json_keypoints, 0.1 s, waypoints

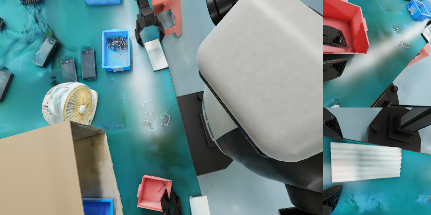R 164 -480 2, -5 50 -86, 100 8 -1, 89. L 252 232 35, -2 -75 -66, -85 36 -39, 21. Camera 237 34 872, -5 -20 -98, -97 23 0
{"right": {"points": [170.2, -540.4, 105.4, 109.9, -484.3, 2.6, 218.5, -475.9, 1.1]}, "left": {"points": [254.9, 322.8, 113.4, 234.6, 239.7, 26.8, 269.4, 224.8, 42.6]}}

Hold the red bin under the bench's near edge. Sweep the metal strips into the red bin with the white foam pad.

{"right": {"points": [169.9, -539.7, 108.9, 109.7, -484.1, 6.0, 217.3, -475.3, 4.4]}, "left": {"points": [256.0, 323.1, 113.8, 235.7, 239.6, 28.0, 268.0, 225.3, 42.7]}}
